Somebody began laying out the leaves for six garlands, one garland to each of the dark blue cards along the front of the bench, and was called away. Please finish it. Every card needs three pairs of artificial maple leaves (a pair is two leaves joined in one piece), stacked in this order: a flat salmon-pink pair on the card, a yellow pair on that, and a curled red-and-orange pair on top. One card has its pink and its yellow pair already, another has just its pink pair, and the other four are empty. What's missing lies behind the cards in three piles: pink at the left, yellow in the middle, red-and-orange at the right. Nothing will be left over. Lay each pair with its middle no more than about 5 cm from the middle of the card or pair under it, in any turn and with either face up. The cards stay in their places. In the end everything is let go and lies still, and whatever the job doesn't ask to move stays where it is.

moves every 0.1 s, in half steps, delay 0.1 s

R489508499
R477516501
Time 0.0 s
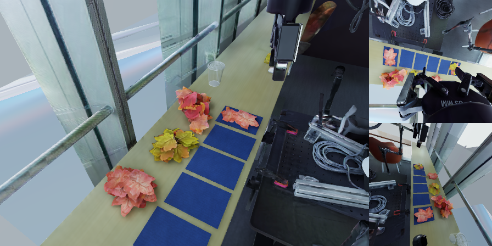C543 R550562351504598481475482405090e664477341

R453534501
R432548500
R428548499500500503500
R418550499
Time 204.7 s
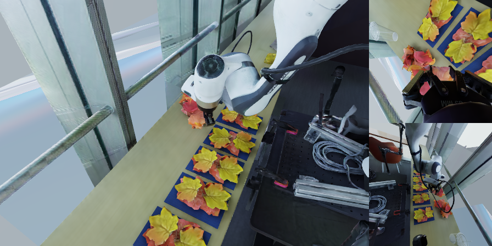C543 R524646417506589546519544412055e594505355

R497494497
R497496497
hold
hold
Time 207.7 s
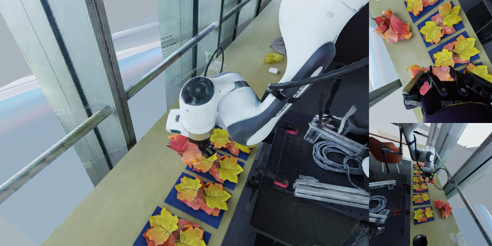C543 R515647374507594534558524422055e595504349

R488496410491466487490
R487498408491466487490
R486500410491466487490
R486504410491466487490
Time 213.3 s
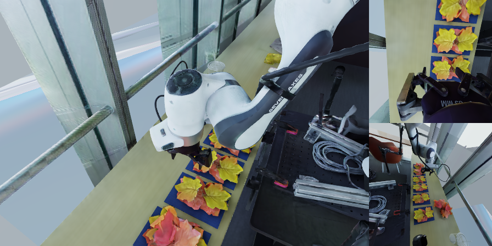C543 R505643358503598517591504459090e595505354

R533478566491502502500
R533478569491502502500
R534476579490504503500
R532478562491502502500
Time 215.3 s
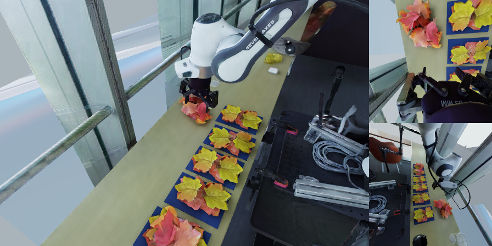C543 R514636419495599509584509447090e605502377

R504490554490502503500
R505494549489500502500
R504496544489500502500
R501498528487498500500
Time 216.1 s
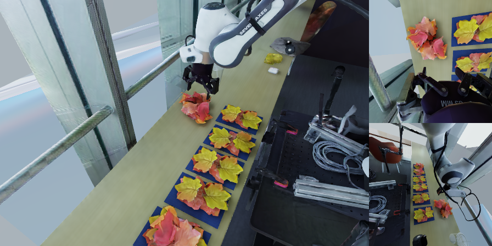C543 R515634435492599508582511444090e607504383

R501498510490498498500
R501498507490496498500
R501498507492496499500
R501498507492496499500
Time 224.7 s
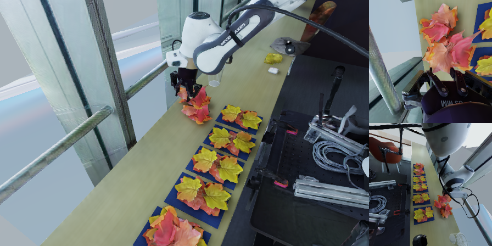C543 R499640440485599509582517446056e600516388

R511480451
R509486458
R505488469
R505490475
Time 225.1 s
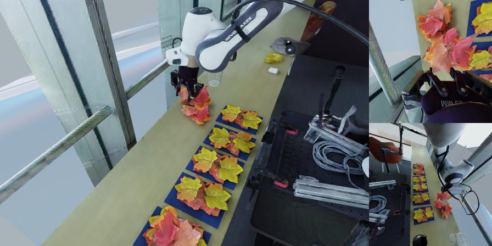C543 R500636434486599508582516445056e601512386

R502490477
R502490477
R499490477
R499492480
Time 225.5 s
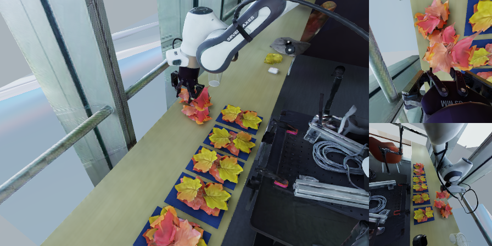C543 R501635431486599507582515445056e602510384

R498492486
R498494491
R497494497
R497496500
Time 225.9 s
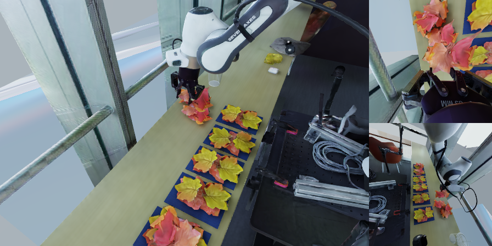C543 R501635429487599507582515445055e602509383

R497496500
R497496500
hold
hold
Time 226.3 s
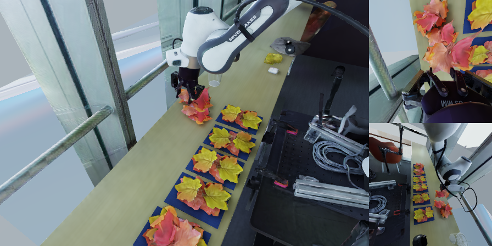C543 R501634428486599507582516445055e602509383

hold
hold
hold
hold
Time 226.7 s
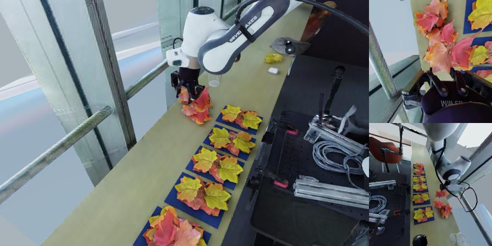C543 R501634429485599508582517445055e602508382

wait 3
R498504486
R499506472
R501512443
R505514422499498498490
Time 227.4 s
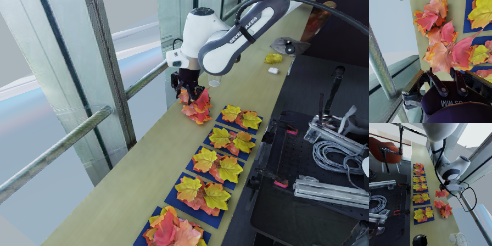C543 R500635427485599508582517445055e602508382

R506512424
R509510421500496497490
R510510420
R512512416502496496490
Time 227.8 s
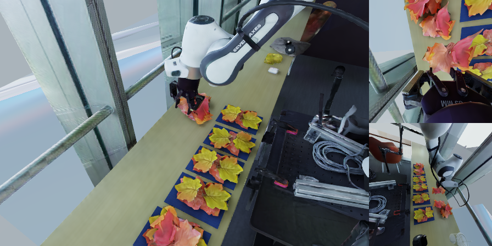C543 R500637414486599507582516445055e601507378

R511508436502496496490
R511508433503496495490
R510508431503496495490
R509512421503496495490
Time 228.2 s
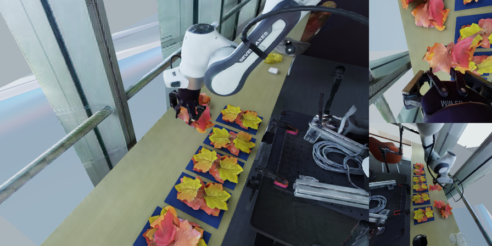C543 R501639402488599506584514447055e600505373

R506510437
R506510434
R507510431502496496490
R507512423
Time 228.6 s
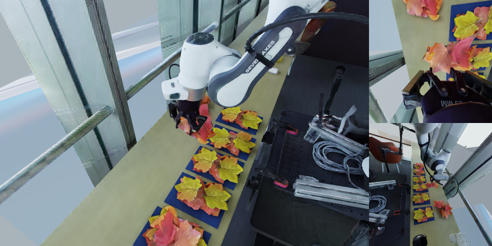C543 R502641390490599506585512448055e599504369

R505510438
R505510432502496496490
R505510429
R506512421502496496490
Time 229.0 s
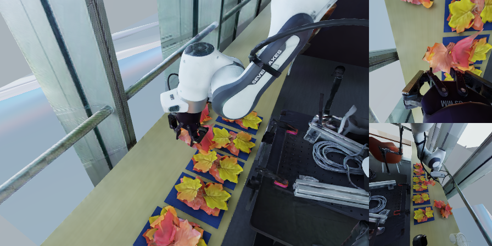C543 R503644379492599505585510449055e598504365

R505510438
R504510434502496496490
R502512432502496496490
R503516424502494496490
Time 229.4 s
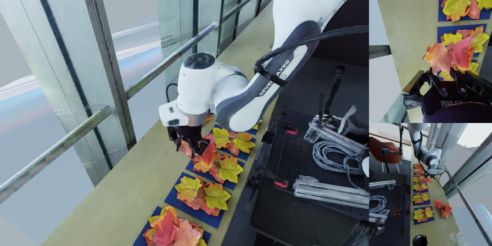C543 R503645367493600505586509450055e596504361

R502516438502496496490
R502520432500496494490
R501526431500496494490
R501530431500496494490
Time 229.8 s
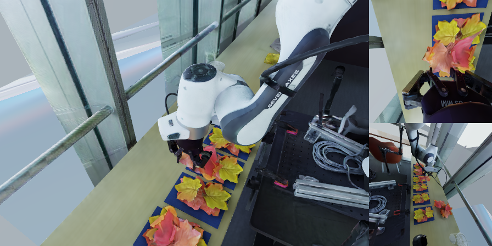C543 R504647356494600504587508452055e595504357

R500536426502496493490
R500540426502496493490
R497542434500496494490
R493542446
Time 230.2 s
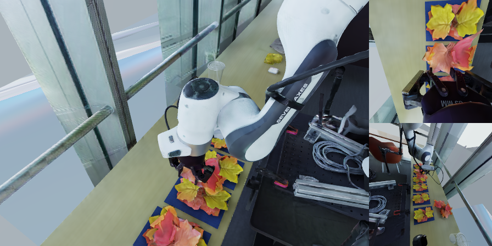C543 R506650344495600504588506453055e594506353

R487542461
R482542470
R479542481
R477540488
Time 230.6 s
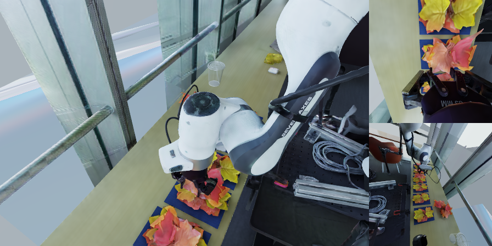C543 R507654338497600504589504454055e592508350

R476538494
R477536498
R476534500
R476530500
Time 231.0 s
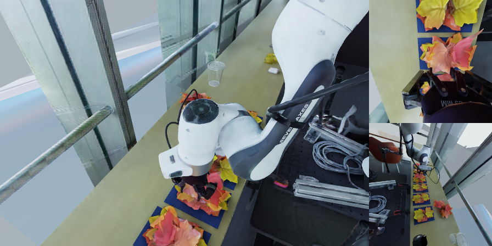C543 R507657337498600504588504454055e590510350

R477528498
R477526498
R477522498501498502524
R477520498501498502524
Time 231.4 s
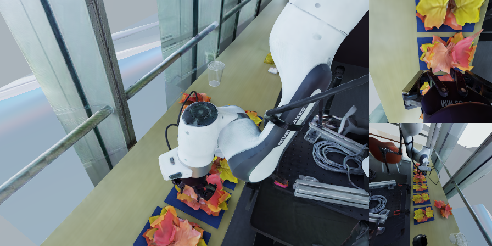C543 R507659337498600504588504454055e589511350

R477518498501498502524
R477518498501500502515
R480518498501500502505
R483516499
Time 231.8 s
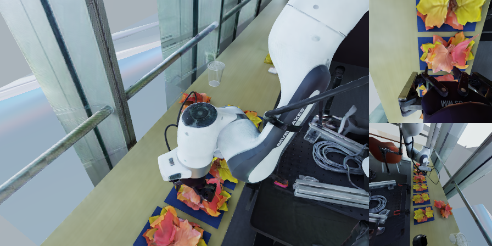C543 R506659337497600504588504454079e589512350

R489514499
R492508499
hold
hold
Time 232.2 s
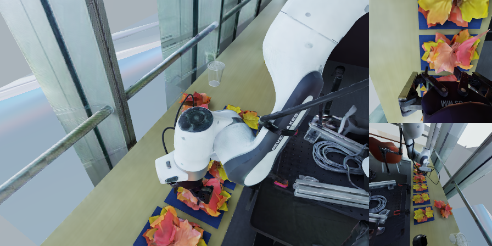C543 R504662336497600504589505454079e587514350

R503494500
R506494500
R506482500
R507468499
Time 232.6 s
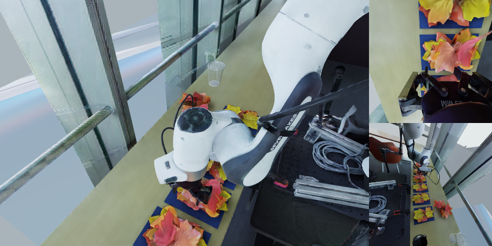C543 R504662336497600504588505454079e587514350

R507436499
R510404499
R516406528502502496511
R524420556499504493511
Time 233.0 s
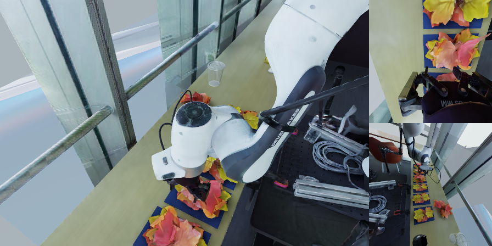C543 R501656337495600505588507454080e589512350

R532440580496506493509
R535464565493504492500
R535474568493506492500
R533476566493510492500
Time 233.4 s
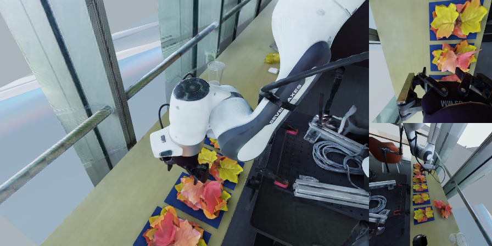C543 R501648348495600507587508450090e593507353

R530472572494512490500
R529474552493508492500
R525470557493508492500
R522470563493510492500
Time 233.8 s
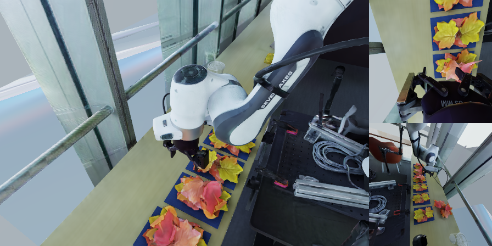C543 R502647359497600507583506445090e594506358

R523468575493512492500
R520472557493508492500
R517472562493510492500
R516472565493510492500
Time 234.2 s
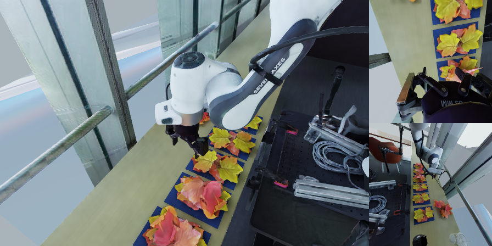C543 R503644370499600507579504439090e596505361

R514470575493512492500
R513474558495508494500
R512474563495510494500
R512474566493510492500
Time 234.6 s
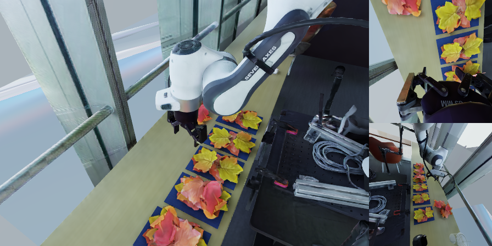C543 R504642381501600507575503434090e597505365

R513474576493512492500
R510478557495508494500
R509480563493510495500
R509482563492510494500
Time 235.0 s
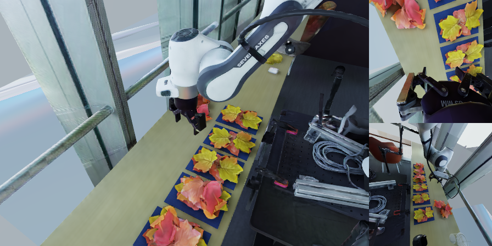C543 R504639392503600507571503429090e598505368

R508482574492512494500
R504488557492508494500
R502490561492510494500
R502492564492510494500
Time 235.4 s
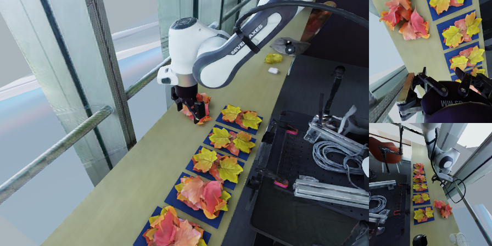C543 R505635404506600507566502425090e598506371

R501490575492512494500
R500494558492508497500
R500494561492510497500
R499494564490510495500
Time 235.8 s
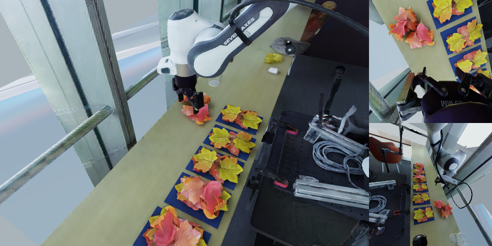C543 R506633415508599508561501420090e598508374

R499490575490512495500
R497494558492508497500
R497494561492510497500
R498494565492510497500
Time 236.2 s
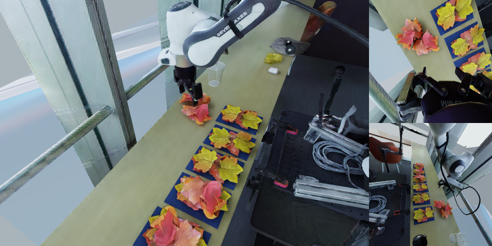C543 R506631426510599508555501417090e597510377

R496490575490512495500
R496494556490510498500
R495494562490510498500
R496496566490510498500
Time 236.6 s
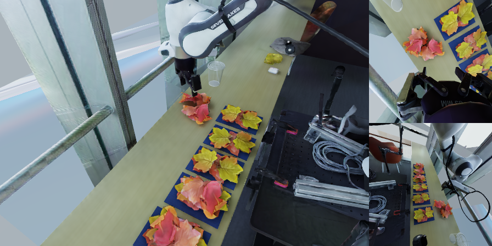C543 R507629437512599508549501413090e596514381

R494492573492512497500
R494492576490512498500
R492494570490510498500
R491498560490506498500
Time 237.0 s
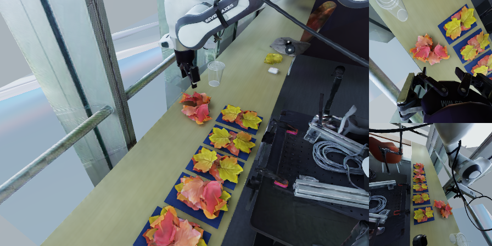C543 R507626448514599507543500410090e595520384

R490502538490502501500
R489504528490500501500
R493504522490500501500
R494502521490498501500
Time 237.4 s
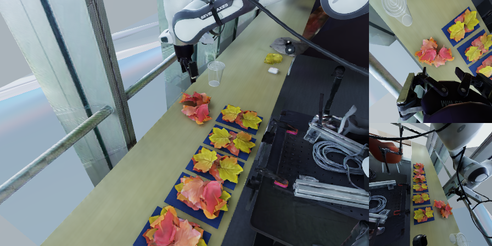C543 R507626456516599507540501408090e593525387

R496502520489498502500
R499502517489498502500
R500502516489498502500
R500502516489498502500
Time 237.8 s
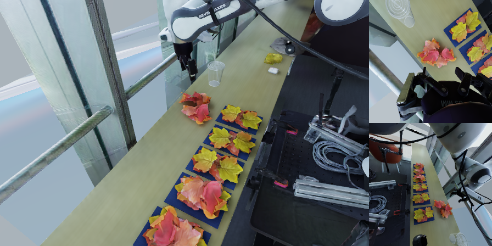C543 R506625459516598507539501408090e593529389

R499502514489496502500
R499502508489496502500
R500504503489496502500
R499504498489498502500
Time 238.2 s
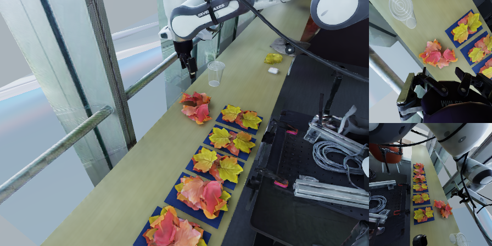C543 R506625462516598507539500408090e592531390

R500504494489498502500
R500504494490498503500
R502506493490496503500
R502504496491498502500
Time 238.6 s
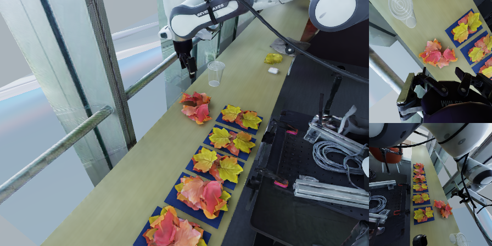C543 R506625462515599506539499408090e592532391

R503502497493498501500
hold
hold
R497500497
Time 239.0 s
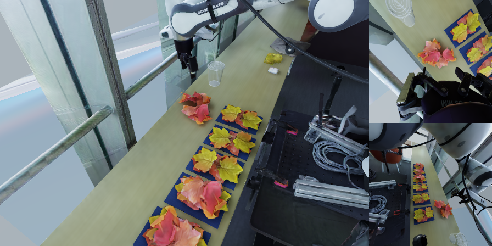C543 R507625462515599503540496409090e593533391

R496500495
hold
hold
hold
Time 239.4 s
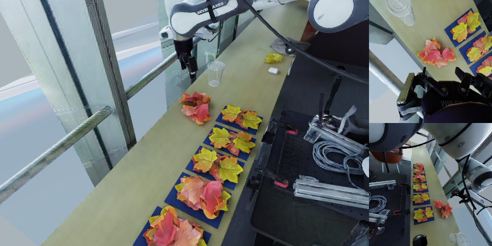C543 R506625461515599502541496409090e592533391

hold
hold
R511508507503508500500
R519514513504514502500
R524520516505530503500
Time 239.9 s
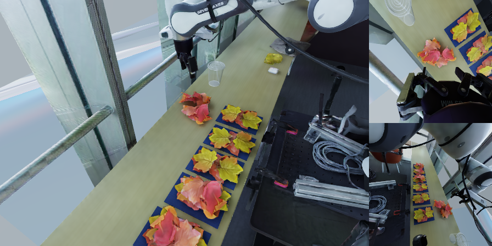C543 R506625462515599502540496408090e593533392

R527522516508544506500
R526522515508552509500
R528518511508556509500
R531512508509558508500
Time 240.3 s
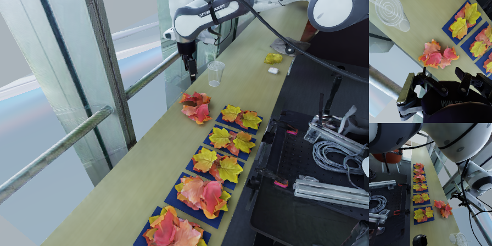C543 R509629465512599501522499402090e594533393

R533504508508560506500
R535500507508560506500
R535500507507560508500
R536500506507560508500
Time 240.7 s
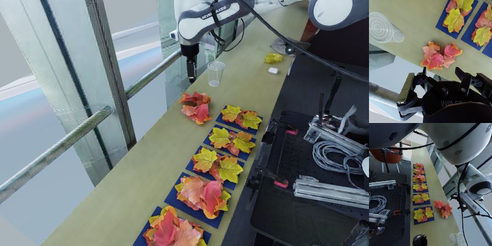C543 R511632467509600500494501400090e594532393

R536502506507560508500
R538502504507560508500
R538502504505560506500
R538502504505562506500
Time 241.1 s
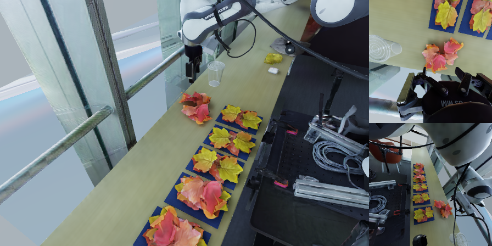C543 R513635469505600500466501406090e596530394

R538500504505562506500
R538500504505562506500
R538500504504560505500
R538502504504560505500
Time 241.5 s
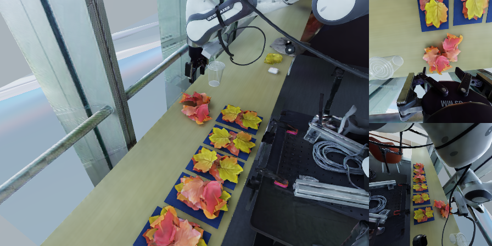C543 R516637470502600499440500420090e596529394

R538502504504560505500
R538502504504562505500
R538502504504562505500
R537502503504562505500
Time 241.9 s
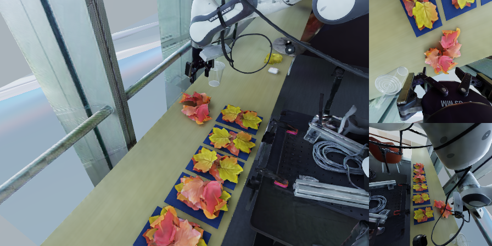C543 R519640472498600498420498440090e597528394

R537502503502562506500
R537502503501562504500
R538502504501560504500
R536502506501560504500
